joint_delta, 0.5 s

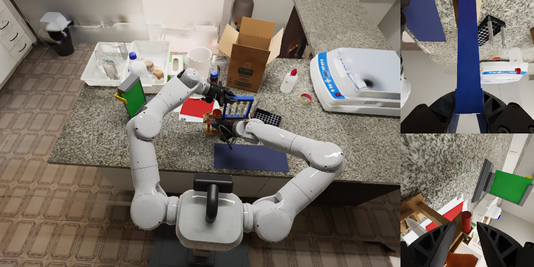R joints 33 -46 -46 -109 -7 -8 1, 493 5 156, 43 75 -49, -6 57 82, 30. L joints -28 -75 38 -55 73 -9 57, 559 -100 286, 8 -88 -46, 100 9 0, 20. Camera -166 30 1079, 54 3 -84, 8 -100 1

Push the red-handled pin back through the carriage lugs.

R604632459427477430548499 L489497497515497484515480
